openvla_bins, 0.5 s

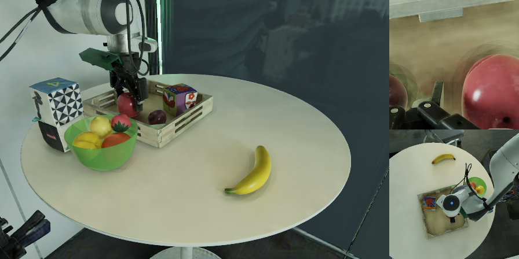R -196 -69 784, -3 87 49, -75 -35 57, 88. Camera 368, 3 -87 -49

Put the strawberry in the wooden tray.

134 85 73 132 130 133 166
